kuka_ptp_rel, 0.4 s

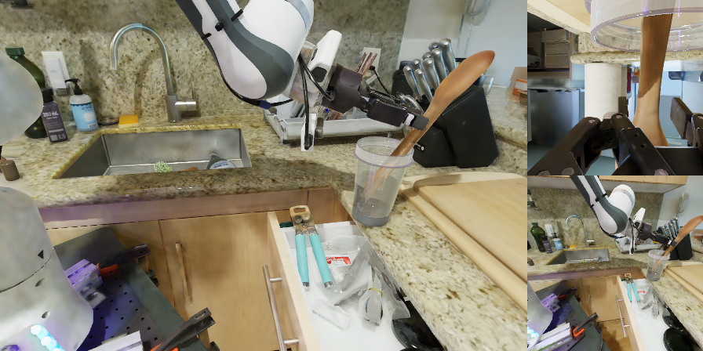R joints -42 1 29 -137 -117 134 140, 573 -263 213, 54 -79 -30, 83 56 0, 45. Camera 38 -435 359, 62 63 -46, 72 -70 1

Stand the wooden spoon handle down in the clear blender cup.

PTP_REL {A1 0.62, A2 -3.91, A3 1.06, A4 -2.94, A5 2.73, A6 0.49, A7 -0.42}
GRIP(46.2)
